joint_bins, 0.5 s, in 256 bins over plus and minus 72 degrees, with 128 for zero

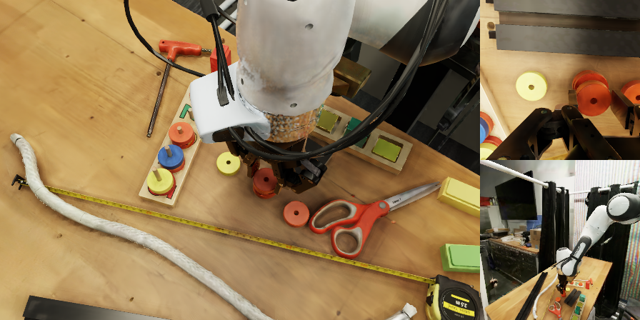R joints -14 37 16 -118 -22 153 5, 578 34 45, 0 -1 -100, -23 97 -1, 35. Camera 766 185 555, -31 -34 -89, -74 68 0

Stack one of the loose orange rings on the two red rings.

129 130 127 129 127 129 129 0
